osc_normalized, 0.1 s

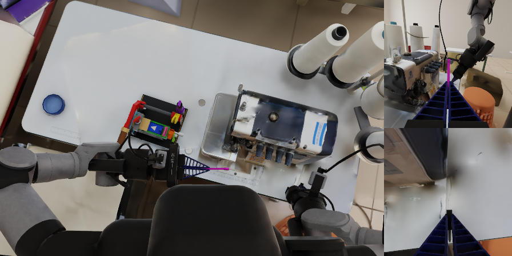R 152 -367 36, 48 -18 -86, -34 -94 1, 9. L 201 -41 235, -6 -99 11, -99 7 7, 5. Camera 145 -1 1159, 18 0 -98, 0 -100 0

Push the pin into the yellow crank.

[0.000, 0.000, 0.000, 0.000, 0.000, 0.000, 1.00, -0.001, 0.012, 0.008, -0.035, 0.107, 0.006, 1.00]
